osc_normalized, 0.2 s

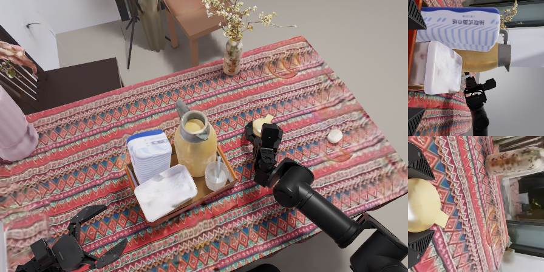R 600 -355 18, 78 -41 -47, -47 -88 0, 78. L 426 198 138, 29 -94 -18, -95 -30 1, 107. Camera 222 31 925, 41 -16 -90, -37 -93 0

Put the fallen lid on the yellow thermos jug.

[-0.002, 0.002, 0.025, 0.000, 0.000, 0.000, -0.21, 0.000, 0.000, 0.000, 0.000, 0.000, 0.000, -1.00]
